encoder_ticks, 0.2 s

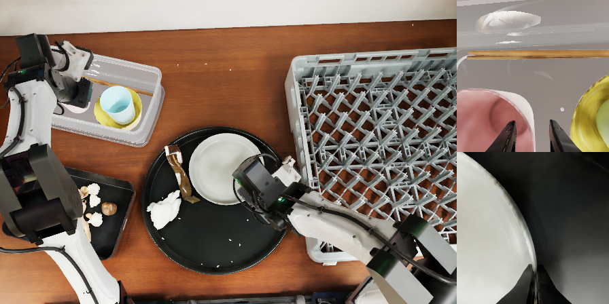R joints 42 93 44 -19 9 88, 265 -43 27, 39 15 -91, -65 -65 -38, 3. L joints 16 127 104 -41 9 32, 523 369 90, 46 -4 -88, -29 -95 -11, 25. Camera 33 28 902, 36 -1 -93, -4 -100 0
2526,3108,2549,1833,2150,3047,3,2234,3492,3237,1582,2152,2407,25

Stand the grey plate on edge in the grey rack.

2527,3103,2554,1826,2151,3047,0,2234,3487,3236,1581,2151,2408,26
